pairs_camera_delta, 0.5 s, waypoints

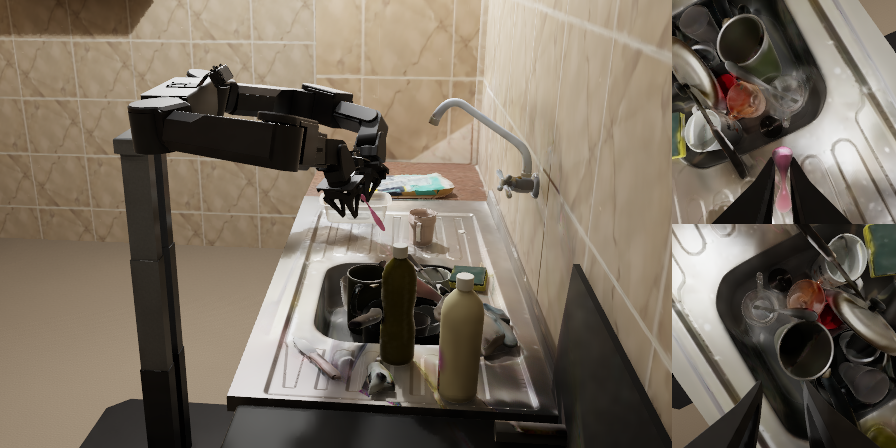R 32 -27 1799, 25 82 51, 85 7 -53, 31. L 80 -71 2003, -11 96 -27, -88 4 48, 11. Camera 789, 0 -94 -34

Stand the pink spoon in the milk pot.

R: position x=+115 y=+88 z=+48 rotation rx=+11.1 ry=-13.6 rz=+28.8 grip=+1 | L: position x=+0 y=+0 z=+0 rotation rx=+0.0 ry=+0.0 rz=-0.1 grip=-11
